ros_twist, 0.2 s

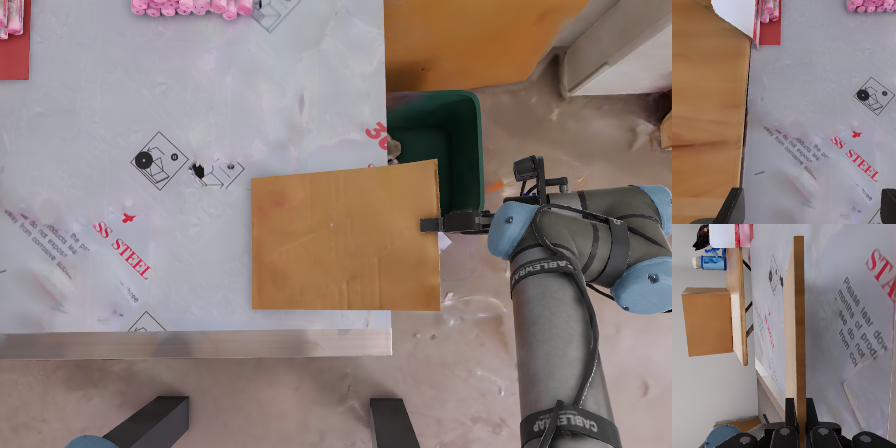R 495 -330 588, -2 95 -33, 0 -33 -95, 6. L 377 377 875, 47 1 -88, 2 -100 0, 88. Camera 448 -206 1320, 7 3 -100, 0 -100 -3

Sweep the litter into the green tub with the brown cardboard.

right_twist: {linear: {x: -0.068, y: 0.056, z: -0.207}, angular: {x: 0.59, y: 0.00, z: -0.03}}
right_gripper: {position: 0.000}
left_twist: {linear: {x: 0.000, y: 0.000, z: 0.000}, angular: {x: 0.00, y: 0.00, z: 0.00}}
left_gripper: {position: 0.088}
